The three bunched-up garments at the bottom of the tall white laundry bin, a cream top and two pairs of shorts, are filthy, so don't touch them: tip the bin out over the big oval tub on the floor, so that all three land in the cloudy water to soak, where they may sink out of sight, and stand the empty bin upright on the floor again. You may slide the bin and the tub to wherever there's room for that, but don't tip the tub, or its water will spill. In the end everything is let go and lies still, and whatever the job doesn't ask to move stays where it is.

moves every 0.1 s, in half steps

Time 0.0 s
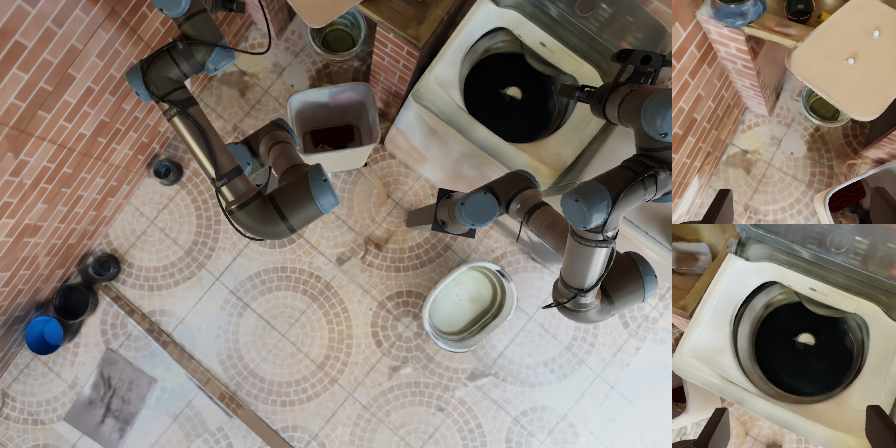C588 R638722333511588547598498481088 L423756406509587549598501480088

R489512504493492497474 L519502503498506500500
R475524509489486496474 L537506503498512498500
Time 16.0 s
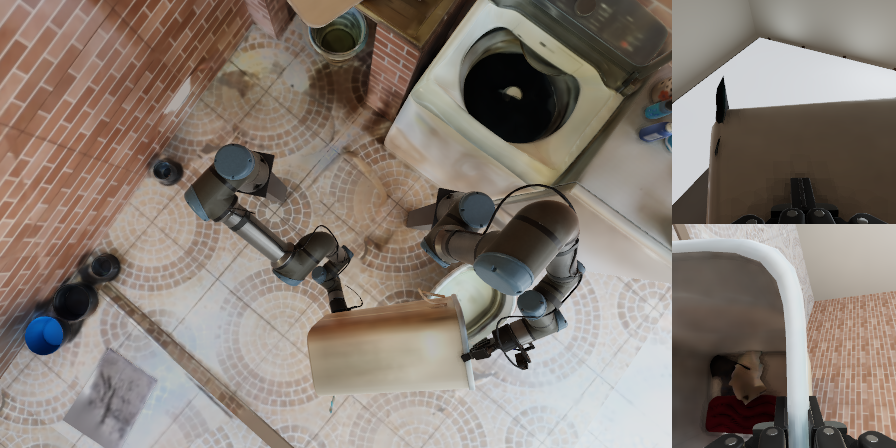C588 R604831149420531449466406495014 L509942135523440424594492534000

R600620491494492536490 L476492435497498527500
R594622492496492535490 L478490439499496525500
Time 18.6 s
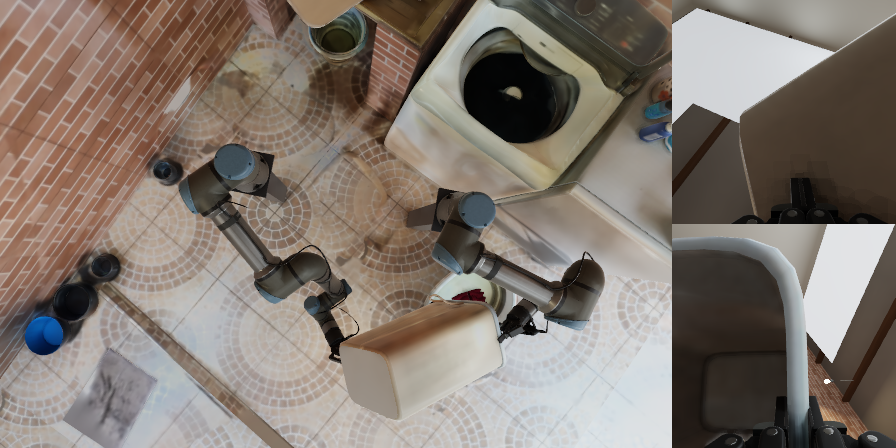C588 R659899144426460446541410510014 L514911114542432440586509550000

R494500503
R488480500502502498490 L496498503501500494500
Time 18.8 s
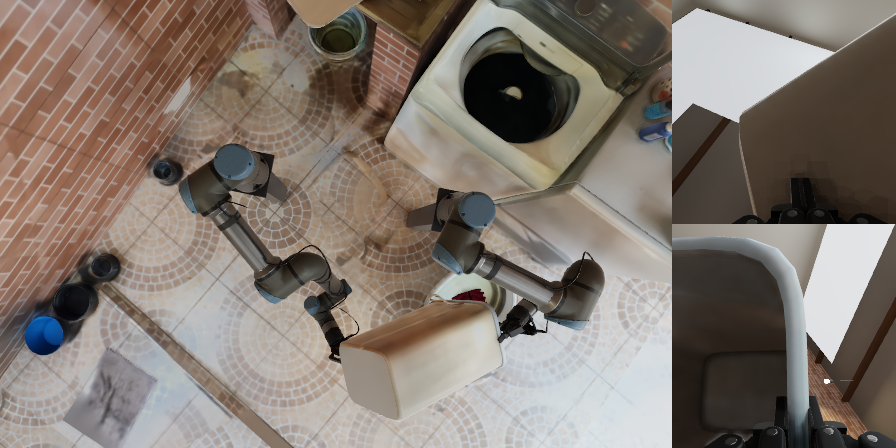C588 R659899144426460446542410510014 L514911114542432440586509550000

R481460497502502491490 L489498506502502487500
R465422496505502483490 L479502510504504479500
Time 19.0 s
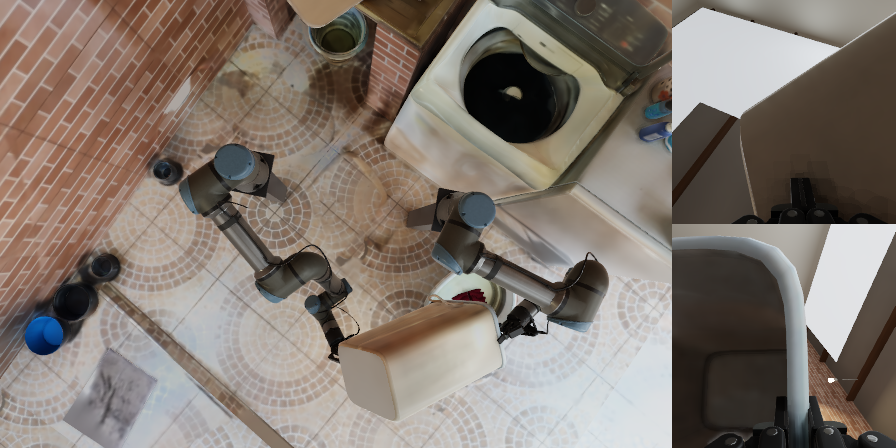C588 R657895144424463446538408508014 L512911114538431439587504549000

R456402494506502478490 L474508515505504475500
R442374497507504472490 L471514518507504472500
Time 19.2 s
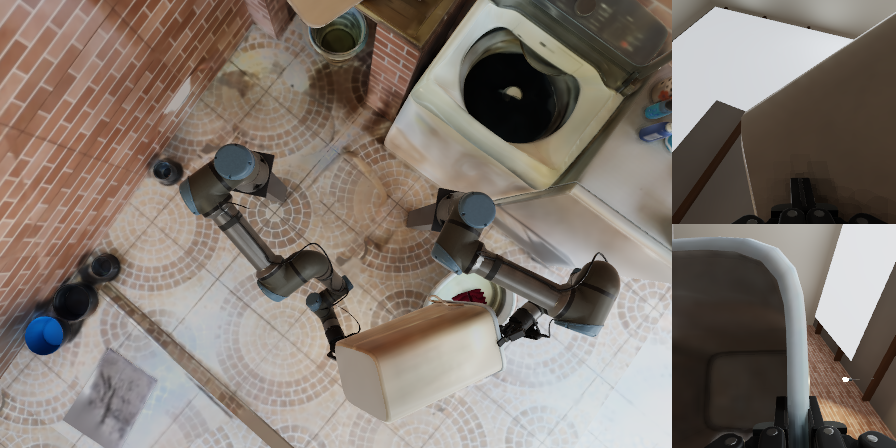C588 R654888144422468446533406507014 L510911115533430437588498548000

R436364496506504468490 L473518521509504470500
R427352500507504464490 L480526522511504471500
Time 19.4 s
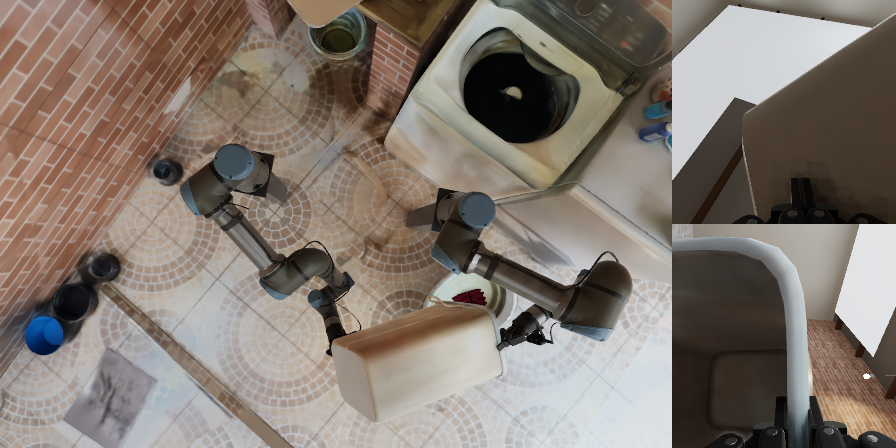C588 R649876143419478446524403505014 L508913116525428435588489546000

R424352498507502464490 L486532525513504471500
R421354501509502462490 L497536525514504475500
